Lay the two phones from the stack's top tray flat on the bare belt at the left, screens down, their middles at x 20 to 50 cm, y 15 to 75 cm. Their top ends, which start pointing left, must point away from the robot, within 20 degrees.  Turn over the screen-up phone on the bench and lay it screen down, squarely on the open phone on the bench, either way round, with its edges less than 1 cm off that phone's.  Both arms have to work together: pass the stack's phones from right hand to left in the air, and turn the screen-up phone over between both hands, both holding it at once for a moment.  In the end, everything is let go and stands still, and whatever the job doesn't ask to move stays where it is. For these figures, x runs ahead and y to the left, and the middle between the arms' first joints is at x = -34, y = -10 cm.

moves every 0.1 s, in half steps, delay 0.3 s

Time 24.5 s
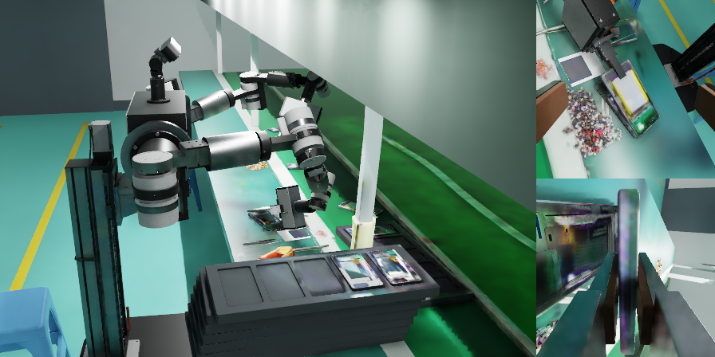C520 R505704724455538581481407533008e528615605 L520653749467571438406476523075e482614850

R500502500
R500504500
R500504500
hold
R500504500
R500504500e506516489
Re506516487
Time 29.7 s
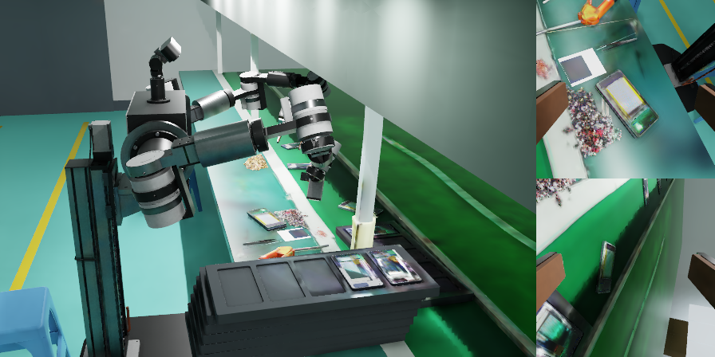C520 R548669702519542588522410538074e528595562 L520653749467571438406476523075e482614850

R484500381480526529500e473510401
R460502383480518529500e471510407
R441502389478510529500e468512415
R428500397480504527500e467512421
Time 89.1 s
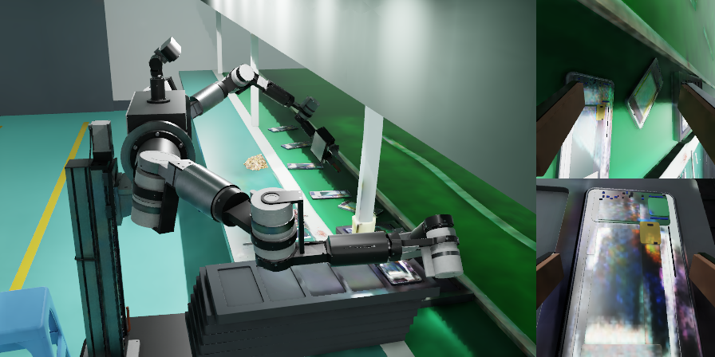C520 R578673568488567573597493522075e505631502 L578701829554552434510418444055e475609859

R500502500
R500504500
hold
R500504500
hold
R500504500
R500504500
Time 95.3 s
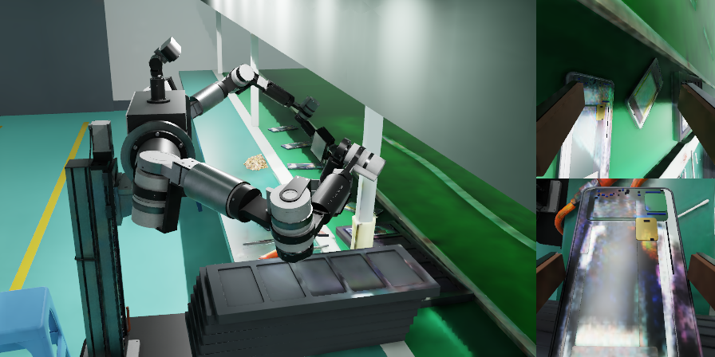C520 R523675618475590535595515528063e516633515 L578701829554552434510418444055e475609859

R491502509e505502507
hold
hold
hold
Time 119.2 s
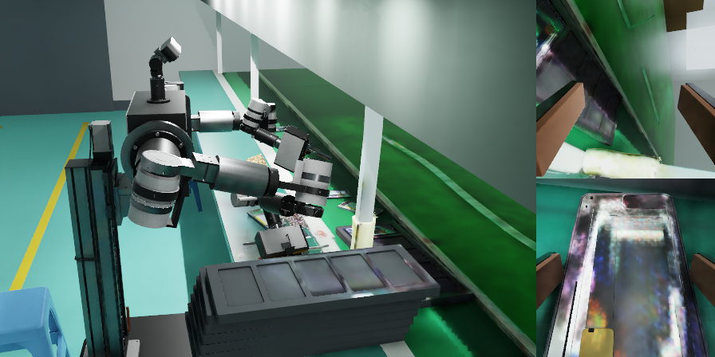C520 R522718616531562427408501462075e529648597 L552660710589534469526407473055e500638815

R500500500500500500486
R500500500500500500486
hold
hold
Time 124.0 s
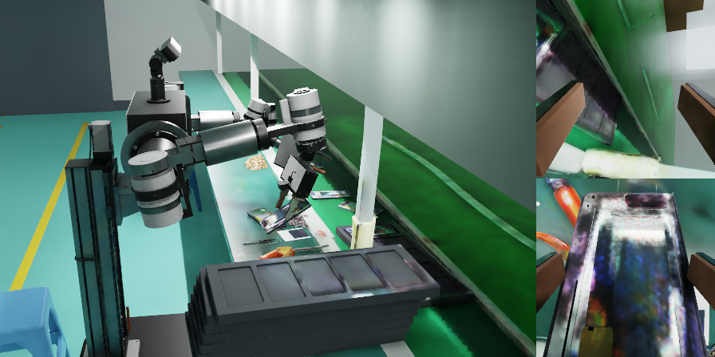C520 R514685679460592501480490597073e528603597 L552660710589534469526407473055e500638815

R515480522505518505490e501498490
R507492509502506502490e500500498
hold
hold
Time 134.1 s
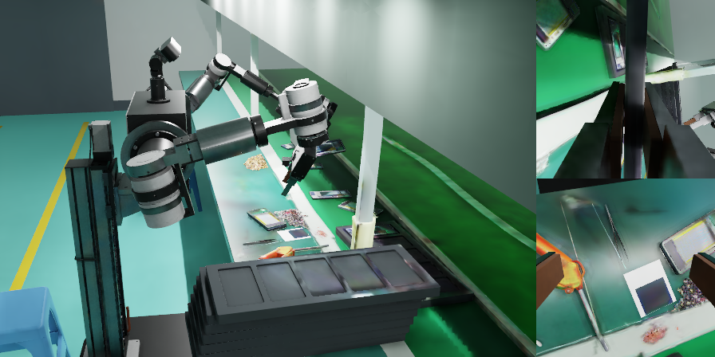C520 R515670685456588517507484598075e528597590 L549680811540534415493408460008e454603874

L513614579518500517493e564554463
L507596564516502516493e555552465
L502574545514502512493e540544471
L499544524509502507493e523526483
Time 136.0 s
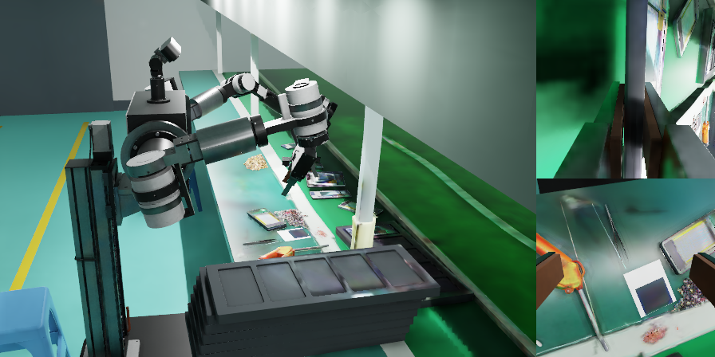C520 R514670685456588517507484598075e528597590 L553717836532557424511418443008e476618860

L500504500e512500490
L500504500e512500488
L500504500
L500504500
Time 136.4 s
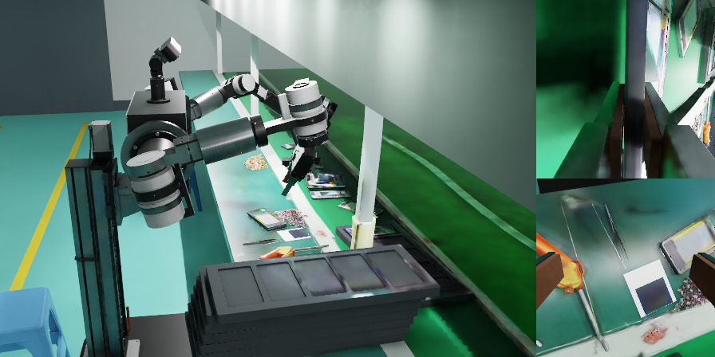C520 R514670685456588517507484598075e528597590 L553717836532557424511418444008e477619859

L500504500
L500504500
hold
L500504500
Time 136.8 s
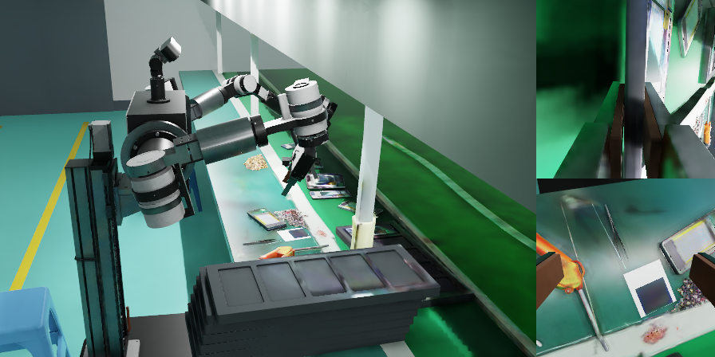C520 R514670685456588517507484598075e528597590 L553718836532557424511418443008e478619858

L500506500
L500500500
L500500500
hold
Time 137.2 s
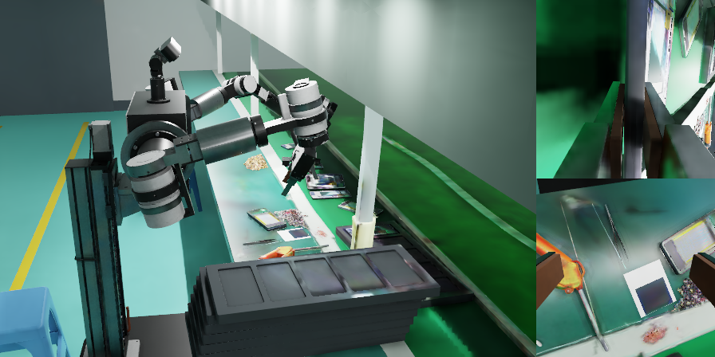C520 R514670685456588517507484598075e528597590 L553719836532557424510418443008e478620858

hold
L500502500500500500514
L500502500500500500508
L499506504500500500510
L499512506500500500507
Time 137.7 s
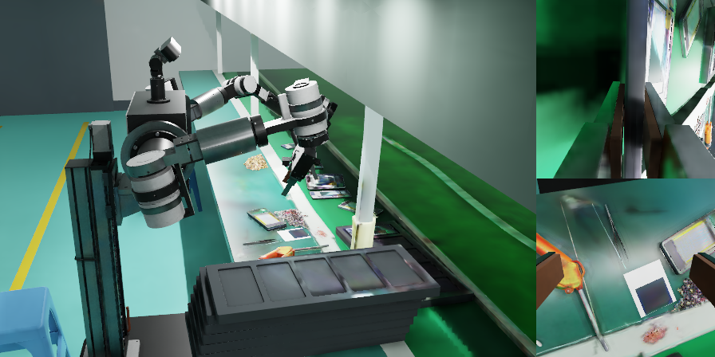C520 R514670685456588517507484598075e528597590 L553719836532557424511418443015e478620858

L499508504500500500514
L500500502500500500511
L499494508500500500514
L496490516500500500510
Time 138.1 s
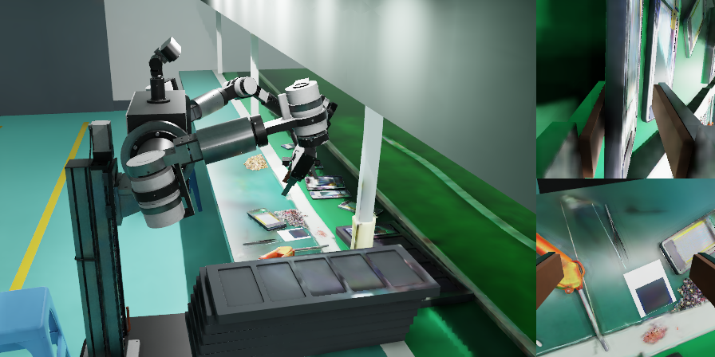C520 R514670685456588517507484598075e528597590 L553720837532557424511418443032e478621858

L495490522500500500513
L497490524500500500510
L496496526
L494498527
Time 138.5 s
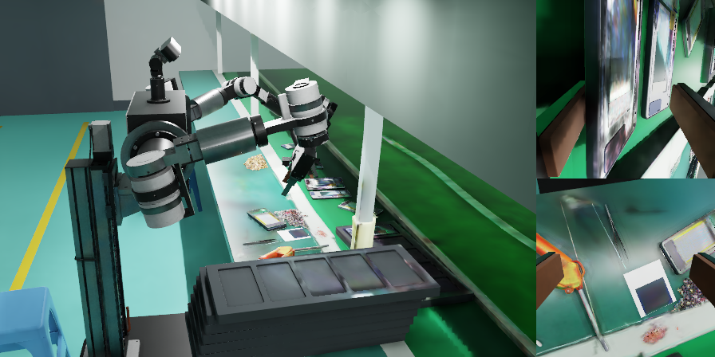C520 R514670685456588517507484598075e528597590 L553718840532557424511418444052e477622859

L495500520
L496474518
L495448522
L499430520500500498519e496448501
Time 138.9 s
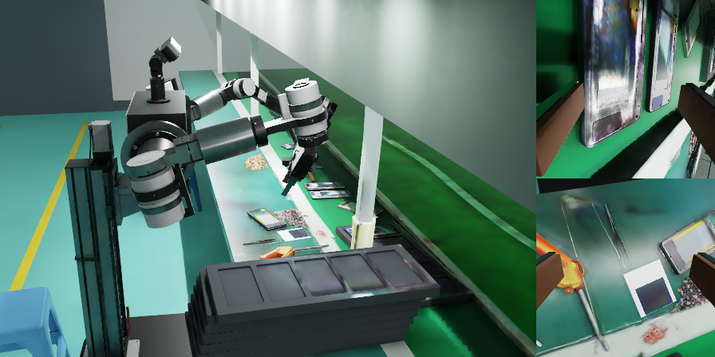C520 R514670685456588517507484598075e528597590 L552717845532557424511418443055e476621860

L500422516500500498519e496440497
L501454508500500500506
L500488502
hold
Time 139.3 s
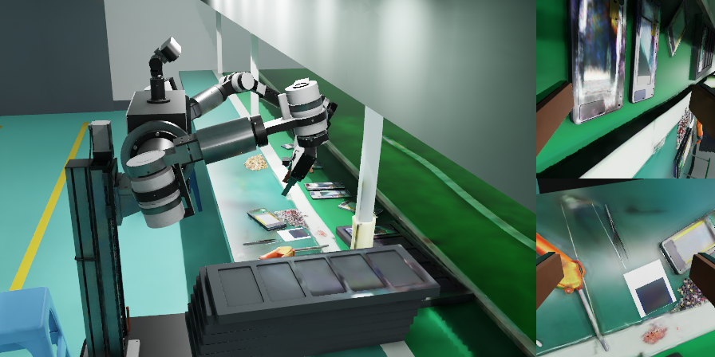C520 R514670685456588517507484598075e528597590 L551704848532557424510418443074e475616861

hold
hold
hold
hold
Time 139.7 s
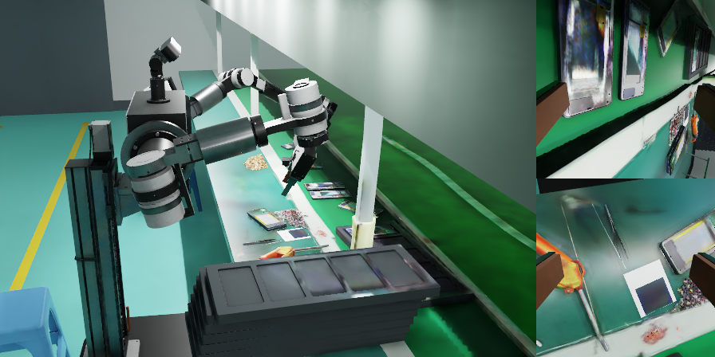C520 R514670685456588517507484598075e528597590 L551702849532557424511418444074e475612861

hold
hold
hold
hold
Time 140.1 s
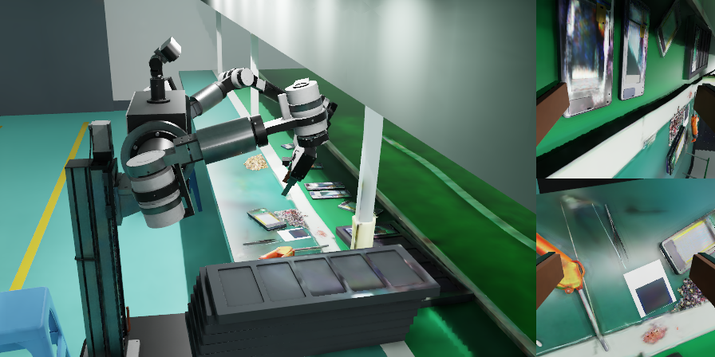C520 R514670685456588517507484598075e528597590 L551702849532557424511418444074e475612861

hold
hold
hold
hold
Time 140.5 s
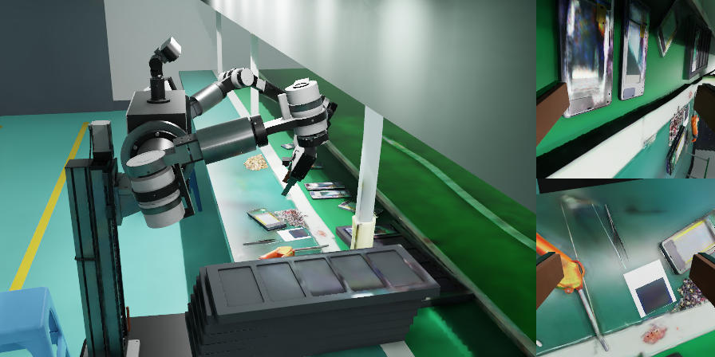C520 R514670685456588517507484598075e528597590 L551702849532557424511418444074e475612861

hold
hold
hold
hold
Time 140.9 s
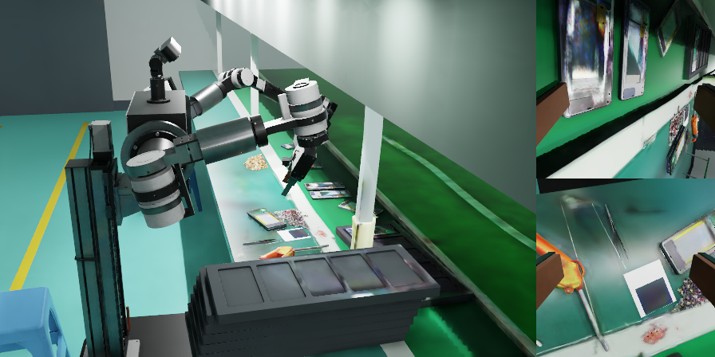C520 R514670685456588517507484598075e528597590 L551702849532557424511418444074e475612861

done
